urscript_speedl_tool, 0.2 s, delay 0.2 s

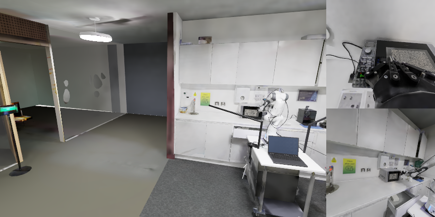R 1704 746 2880, 17 78 60, -96 1 27, 0. Camera 913, 0 23 97, 100 0 0

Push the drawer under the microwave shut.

speedl(in_tool([-0.008, 0.001, 0.010, 0.00, 0.00, 0.00]), a=5)
rq_move(254)
